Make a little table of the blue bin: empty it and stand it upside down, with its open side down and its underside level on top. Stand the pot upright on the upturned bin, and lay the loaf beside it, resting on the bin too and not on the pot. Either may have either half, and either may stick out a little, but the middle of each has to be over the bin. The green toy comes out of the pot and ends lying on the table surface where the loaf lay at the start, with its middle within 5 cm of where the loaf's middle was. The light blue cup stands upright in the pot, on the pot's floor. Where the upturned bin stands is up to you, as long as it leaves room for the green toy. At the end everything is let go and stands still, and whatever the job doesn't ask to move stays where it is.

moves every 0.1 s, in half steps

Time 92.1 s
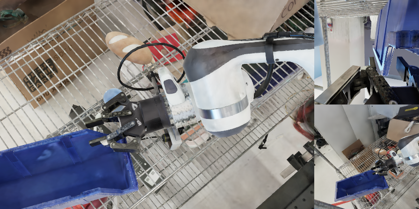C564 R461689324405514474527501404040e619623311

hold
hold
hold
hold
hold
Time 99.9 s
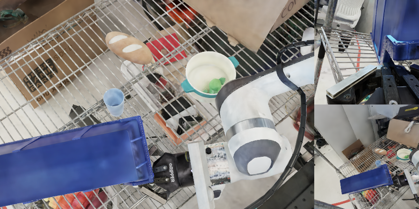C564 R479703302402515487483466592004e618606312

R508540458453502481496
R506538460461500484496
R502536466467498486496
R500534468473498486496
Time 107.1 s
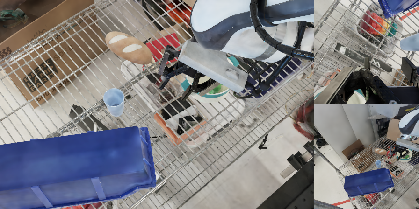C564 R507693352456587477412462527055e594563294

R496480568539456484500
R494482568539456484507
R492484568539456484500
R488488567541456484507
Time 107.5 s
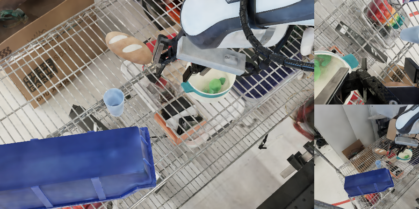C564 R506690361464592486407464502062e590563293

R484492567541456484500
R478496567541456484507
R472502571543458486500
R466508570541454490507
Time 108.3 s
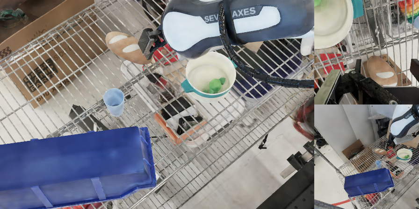C564 R501688376474596504415479452078e583568293

R452518567534450496500
R448520563534452496507
R451520555532456496500
R453520549528462496500
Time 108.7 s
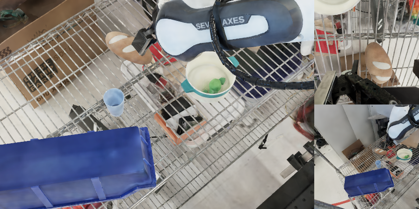C564 R496690382473596511427488433085e581573295

R462516538520474497500
R466514534518478499500
R470510532518480499500
R470510532518480499500
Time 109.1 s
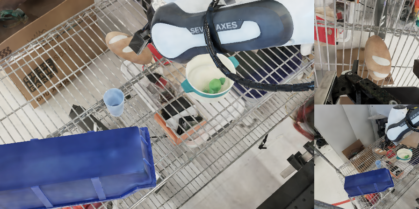C564 R493691385473595514434492425085e580577296

R468510528516480499500
R466510528516480499500
R466510528516480499500
R471510522514484499500
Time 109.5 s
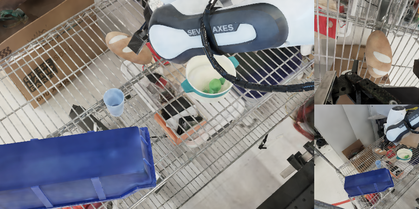C564 R491692387472595515441496420085e579579297

R475508519512490499500
R477506515510494501500
R479504515510494501500
R481504513508496500500
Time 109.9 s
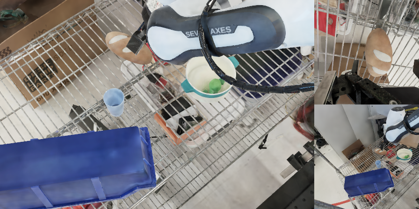C564 R490693388472595516442497418085e578580297

R483504513508496500500
R485504511506496500500
R490504507
R494502504
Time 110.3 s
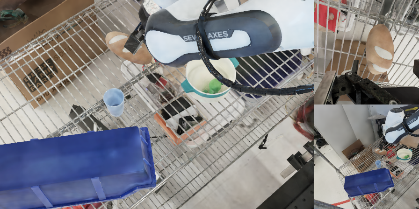C564 R488693389472594519444500417085e578582298

hold
hold
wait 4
R490526505502490504500
R477552513506480508500
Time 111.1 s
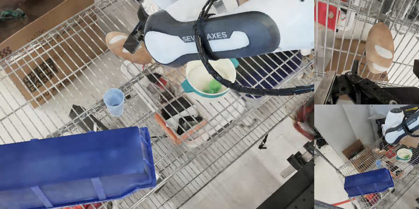C564 R487694389471594519445500416085e577584298

R475558517506476508500
R473572525504482508500
R472572529504490506500
R470564530504494504500
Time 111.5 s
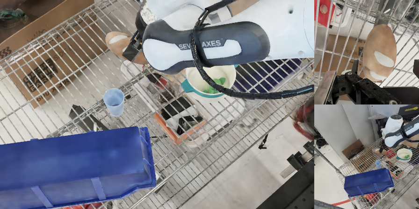C564 R485704391467593517451499413085e577593300

R470556526504496502500
R473540523
R477532517
R483526515
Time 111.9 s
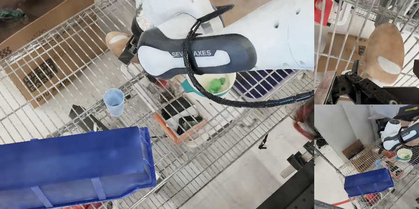C564 R481710393465592519451499413085e575602301

R487524513
R491524512
R491524510
R494524508
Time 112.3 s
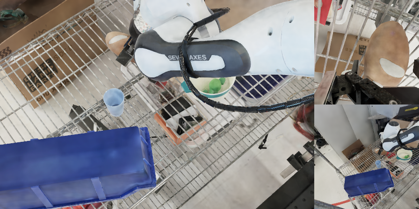C564 R480713394465592519451499413085e573607300

R494524508
R496520506
R498514504
R498508504
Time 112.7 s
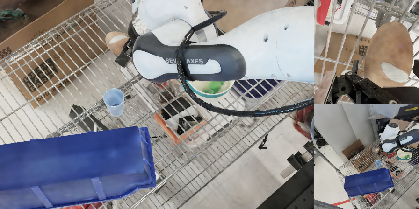C564 R479715395465592519451500413085e573611300

R500504502
R502502500498494498500
R502504500498494496500
hold
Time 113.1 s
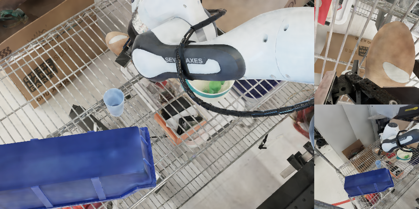C564 R479715395466592518453500412085e572612300

hold
hold
hold
hold
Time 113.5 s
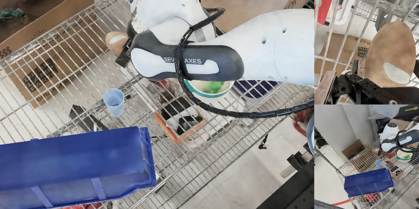C564 R479716395466592518454500411085e572613299

hold
hold
hold
hold
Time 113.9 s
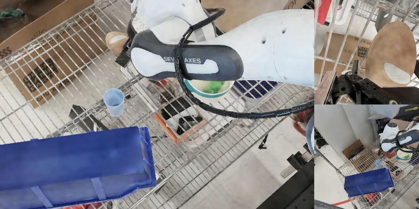C564 R479716395466592518454500411085e572613299

R500498498500500500460
R500498498500500500460
R502498498500500500460
R502498498500500500460
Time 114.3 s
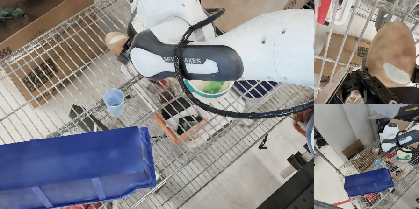C564 R479716395466592518454500411058e572613299

R502498498500500500460
R502498498500500500460
R502498498500500500460
R502498498500500500460
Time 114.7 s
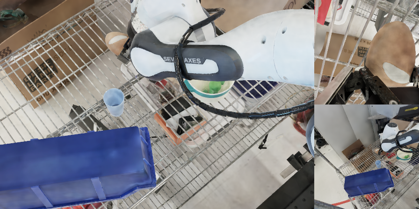C564 R479716395466592518454500411055e572613299

hold
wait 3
R504480498
R506460496
R508430494
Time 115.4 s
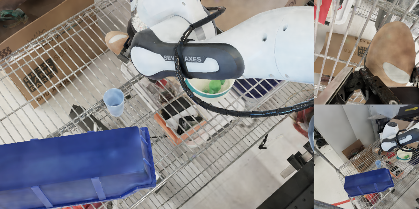C564 R479713395466592518454500411055e572610300

R512406493
R517392491
R519386487
R517420485
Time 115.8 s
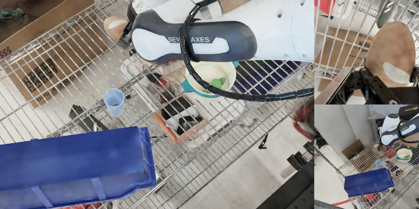C564 R480698396465592519454501411055e574598300

R513454483
R509486480
R503502484
R499504488
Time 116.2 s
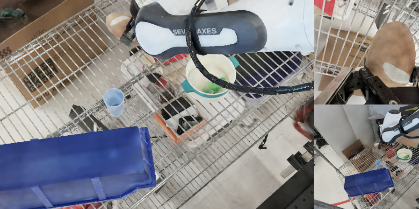C564 R482695394466592518455501411055e576592300

R496498496
R494494500
R494490502
R494492502
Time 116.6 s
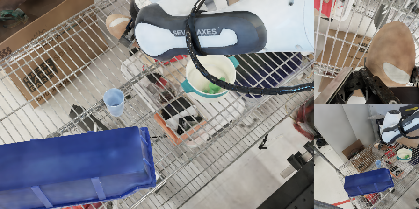C564 R481695393466592518453500411055e576591300

R496496502
hold
hold
R502504502
R502504502
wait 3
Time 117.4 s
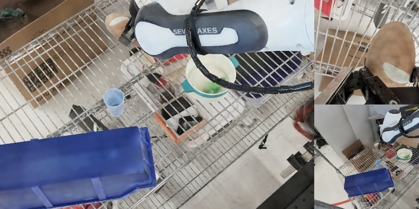C564 R481694393466592518453500412055e576591299

R485494477
R470484454
R458474432500498500490
R453466417
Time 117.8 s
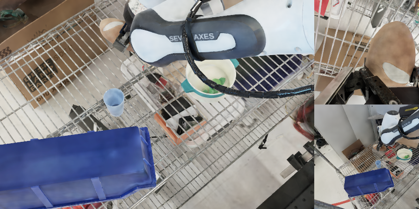C564 R477694388465592517454499411055e575589298

R453460411502496498490
R468466430
R474468432
R476468435
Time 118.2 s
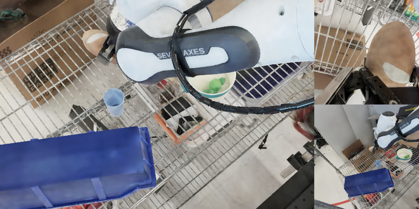C564 R469689376464592515456498410055e572582294

R472468428502498498490
R477472441
R475470439
R473468436504500496490
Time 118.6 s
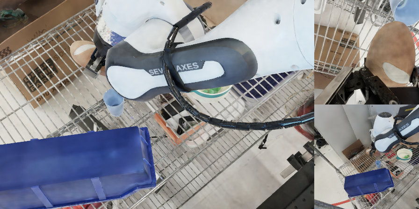C564 R463686366463592514458497409055e571577291

R468464430
R475468443504500496490
R473468440
R473466440506498498490
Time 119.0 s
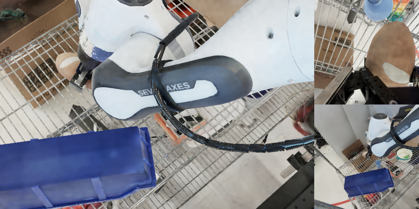C564 R457682355464592514459497409055e568573286

R470466434
R475470447
R473470442
R469468440504500498490
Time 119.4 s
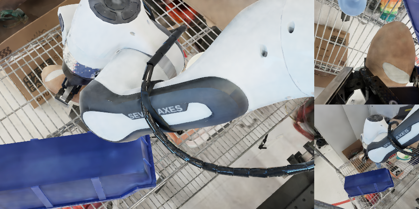C564 R452679345464592514460498408055e566569281

R466466434
R471470446504498498490
R469472444
R469474442
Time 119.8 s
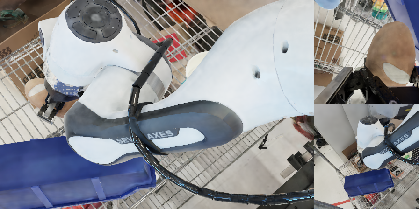C564 R446675335463592513462498408055e564567277

R464474434504498498490
R471476444
R469478442
R467482440
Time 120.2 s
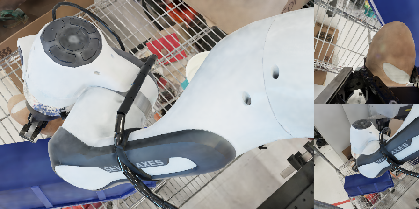C564 R440673325462592512463498407055e561565273

R462484432504500496490
R469486444
R467494442
R469502448504500496490
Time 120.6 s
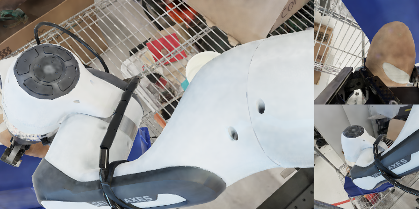C564 R434673314462592512464498407055e558565268

R469506452
R468508458504498496490
R477506477
R482518493
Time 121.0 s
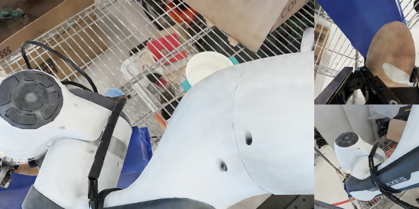C564 R431673306463592512466499406055e556565265

R488526505
R489530511
R487530509
R481526509
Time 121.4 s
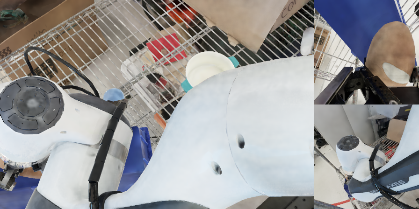C564 R433677306465593512466499406055e555566265

R477522509
R475520509
R475520509
R475514509
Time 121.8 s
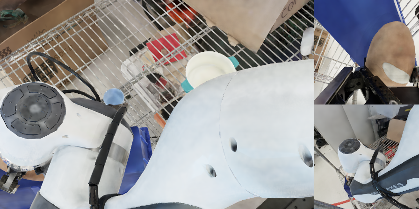C564 R433680305465593512466499406055e554568265

R475508511
R475504511
R475500511
R475500511
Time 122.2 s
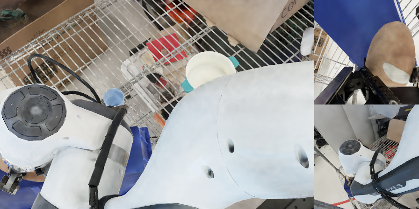C564 R433681306465593512466499406055e554568265

R475500511
R477502509
R484502505
R492502504
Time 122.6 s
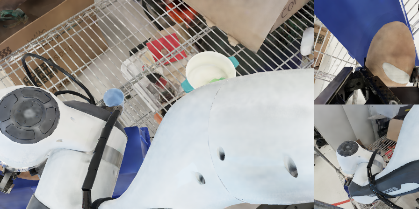C564 R430681306464592514465500406055e552570264

R498502504
hold
hold
R504498498
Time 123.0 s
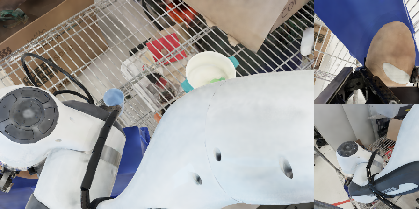C564 R429681307464592514465501406055e552571264

R504498498
R504498498
R504498498
R504498498
R504498498
R504498498
R504498498
R504498498
R504498498
R504498498
R504498498
R504498498
R502498496
R502498496
R502498496
R502498496
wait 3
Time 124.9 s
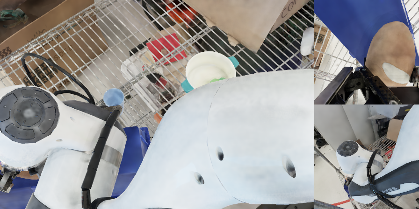C564 R430681307464592514465500406055e552570264

hold
hold
R500502500498500500529
R500502500498500500529
R500502500500500500529
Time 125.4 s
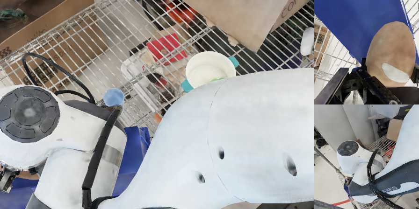C564 R430681307464592514465500406068e552570265

R500502500500500500521
R500502500500500500511
hold
hold
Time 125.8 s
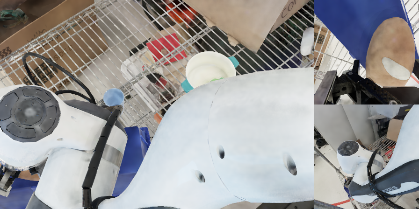C564 R430681307464592513465500406084e553570265

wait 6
R502472500
R506444498
R532416510500494498500
R559398519498486494500
R588420531497480488494
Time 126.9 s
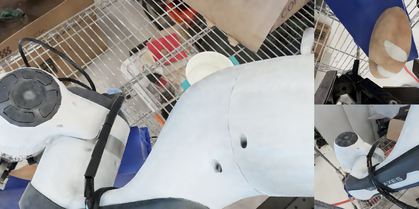C564 R432671309463592513467500405083e556565265

R604450542497476486494
R610478544497476486500
R585498529497480488500
R579506524497480490500
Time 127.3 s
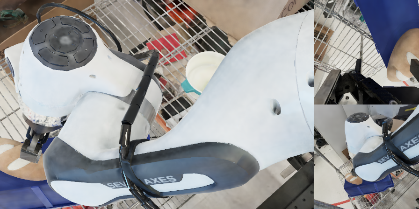C564 R445667317466594509477501403078e565558269

R577506524497478490500
R582506531497478488500
R569500528497482490500
R570500532497480490494
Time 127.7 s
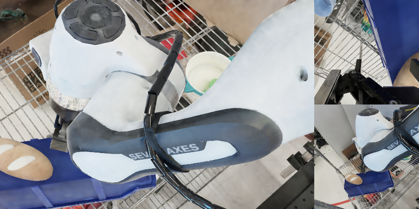C564 R455669322470595505486501401077e570556273

R572504532497476490494
R580508536497474488495
R566506530497480490500
R566508532497480490500
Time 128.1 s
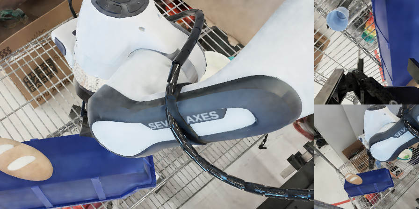C564 R466672328474597501496500400071e575555276

R568510532497478490500
R576514536497474490500
R560508529496480492500
R562510533496480492493
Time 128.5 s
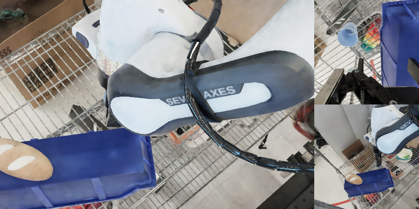C564 R476675333479598498507499400071e578555279

R564512536496478492493
R572518540497476490495
R556514533496480492500
R558518537496480492500
